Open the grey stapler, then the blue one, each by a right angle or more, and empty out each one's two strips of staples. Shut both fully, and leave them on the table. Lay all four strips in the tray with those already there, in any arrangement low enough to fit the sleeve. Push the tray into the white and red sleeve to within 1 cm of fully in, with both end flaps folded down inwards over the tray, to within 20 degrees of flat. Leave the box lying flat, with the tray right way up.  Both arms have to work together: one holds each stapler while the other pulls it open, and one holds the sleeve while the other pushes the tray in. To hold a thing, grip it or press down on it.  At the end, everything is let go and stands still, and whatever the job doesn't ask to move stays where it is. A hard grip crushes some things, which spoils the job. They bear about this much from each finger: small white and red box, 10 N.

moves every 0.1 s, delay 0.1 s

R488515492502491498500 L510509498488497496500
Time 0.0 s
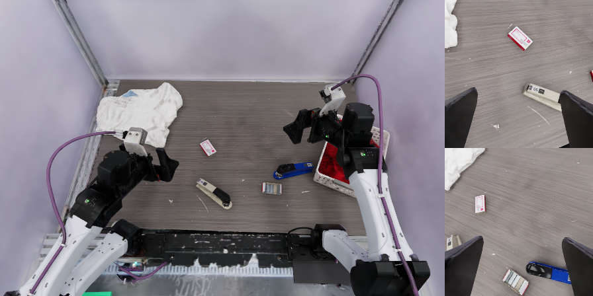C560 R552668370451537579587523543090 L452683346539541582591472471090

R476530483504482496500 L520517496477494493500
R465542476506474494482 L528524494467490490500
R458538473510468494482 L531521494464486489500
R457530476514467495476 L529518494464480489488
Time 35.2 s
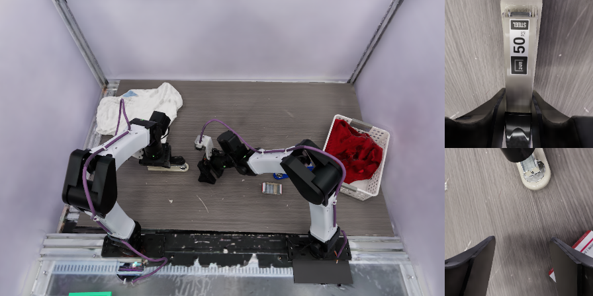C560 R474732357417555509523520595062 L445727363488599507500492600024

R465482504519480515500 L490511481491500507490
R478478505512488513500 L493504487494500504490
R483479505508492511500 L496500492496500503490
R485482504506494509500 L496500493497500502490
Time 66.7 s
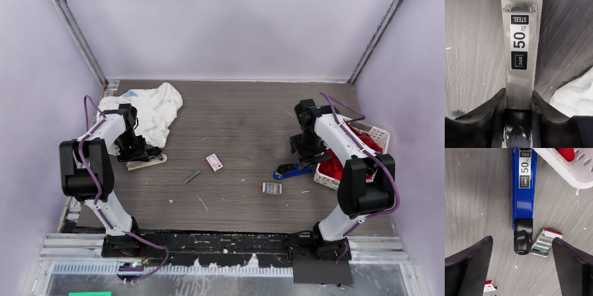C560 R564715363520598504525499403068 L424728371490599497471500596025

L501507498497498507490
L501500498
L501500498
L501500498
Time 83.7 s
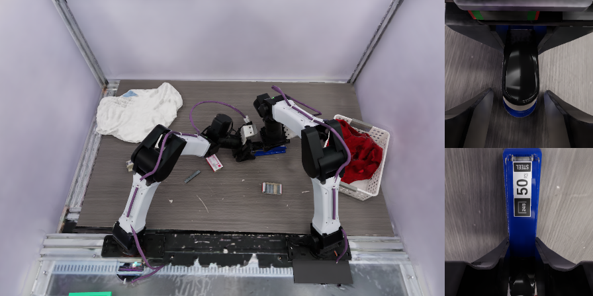C560 R540732385521598503512500401025 L527735383590542510512499401056

L500499500500500499471
L500499500500500500479
L500499500500500500491
L500499500500500500491
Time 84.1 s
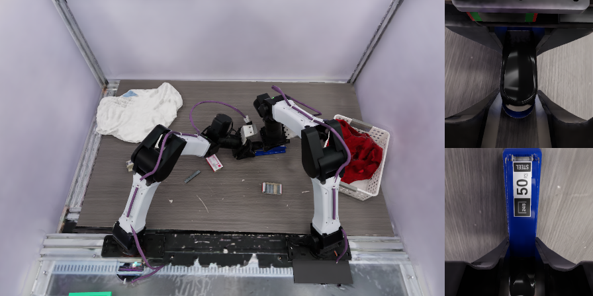C560 R540732385521598503511500401025 L528735383590542510512499401036

L500499501500500500491
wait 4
R501495500498501508490 L498499502
R503490500497501516490 L497499504500499499490
R504485500496502523490 L497498504
R503479499497501527490 L497498503501500498490
R506474500499501527490 L498497502501501497490
R508467500500501526490 L498497502501501496490
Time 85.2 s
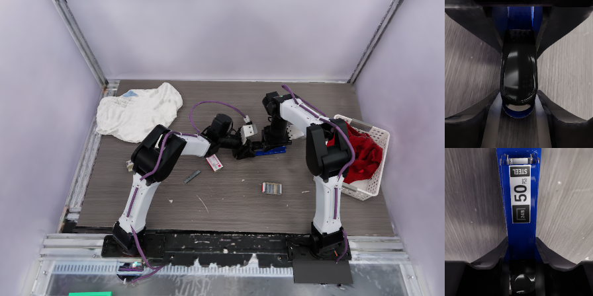C560 R539732385502600496510496401025 L528735383590542510512498401036

R510464500501501524490 L499496501501501495490
R511463500501502523490 L498496501501502493490
R512462500502503522490 L497495500502502492490
R511461499502503522490 L497495499502502491490
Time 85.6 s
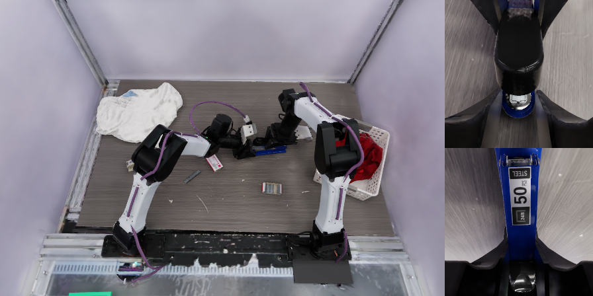C560 R540727385478597493511495401025 L528734384591540510512498401036

R511459498502503521490 L496494499502502490490
R511458499502503520490 L496493499502502490490
R511457499502503519490 L496492500502502489490
R510456499503503518490 L495491500502502489490
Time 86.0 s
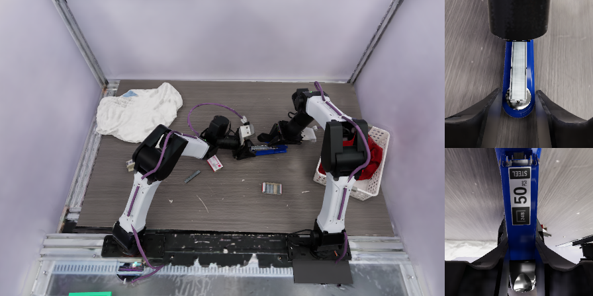C560 R541722385458590491510495401025 L528734383593534509511498401036

R509455500503503517490 L495491501502502489490
R508454501503503517490 L494490502502501489490
R506452501503503516490 L494490502502501490490
R505453500503503516490 L494490501502501491490
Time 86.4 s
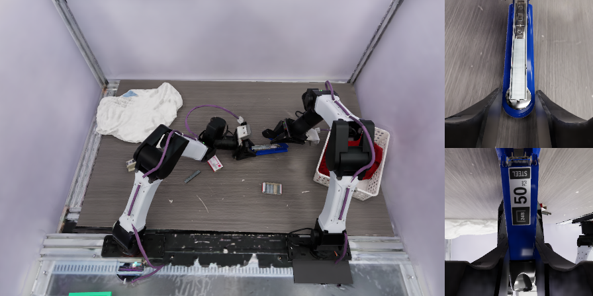C560 R543716385444583491509495401025 L528733383596527508509498400036

R503454499503503515490 L494492500501501492490
R501454498502503515490 L493494500501500493490
R499453498502503515490 L493495500501500494490
R496451498502503515490 L493495500501500495490
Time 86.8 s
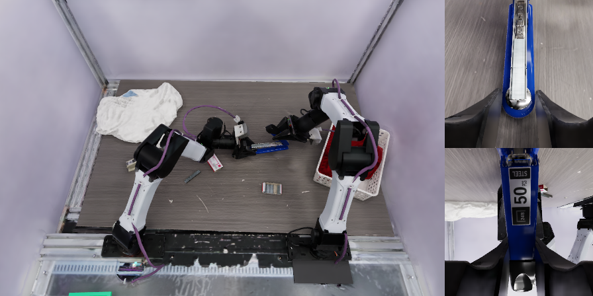C560 R543711385436576492508496400025 L528731384598520507507499400036

R492450497502502515490 L493497499500500496490
R488449495502502515490 L494499498500500497490
R485448495502502515490 L494500498499500498507
R482446494501503515490 L494502497
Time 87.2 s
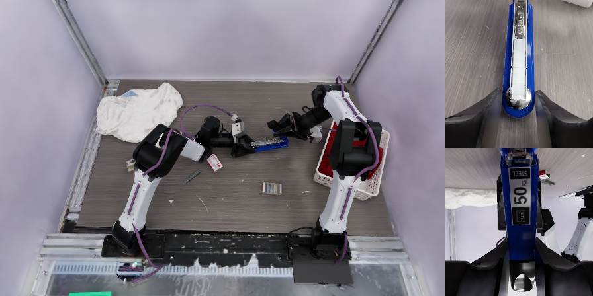C560 R543706386431572493508497400025 L527728385599516507507500400036

R479444493501503514490 L493502498
R476443492501503514490 L494503497
R476443491501502513490 L495502497499500500500
R476444491502502513490 L496501497
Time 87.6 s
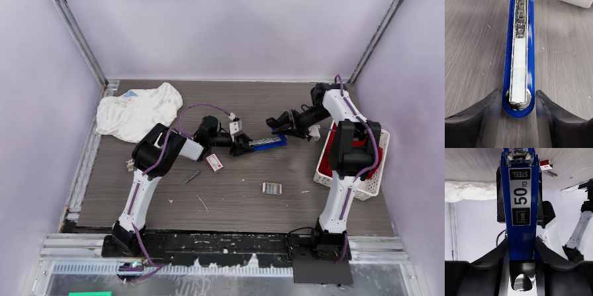C560 R540703386428569493507496400025 L526728385599515506507498400036

R479446491502502512490 L497500497
R481449491502502511490 L497500496
R481451491502502511490 L497499497
R482451491502502511490 L497499497
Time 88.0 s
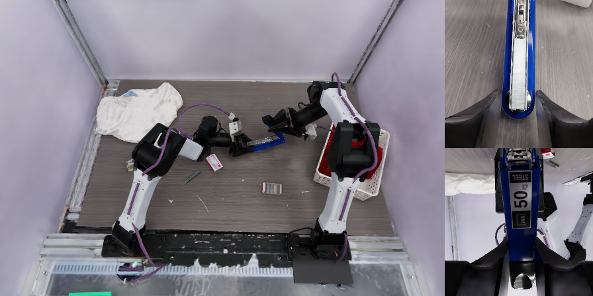C560 R536699386426567492506496400025 L526729384599516506506497400036

R484452492503502510490 L498497499
R488453493504502510490 L499495500
R490455494504502509490 L499494501
R492457494504502509490 L500494502
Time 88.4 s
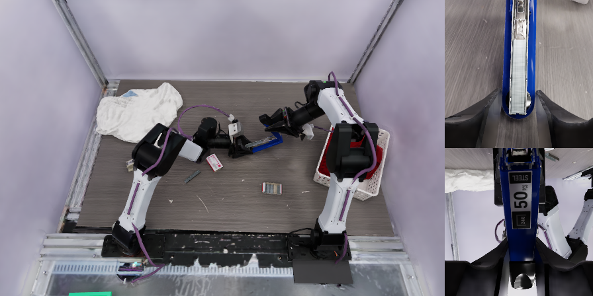C560 R534698386425566492506494400025 L525730384599516506506497400036

R493458494505502508490 L500493502
R494459494505502508490 L500493502
R494459494505502508490 L500493502
R494462494505501507490 L500495501
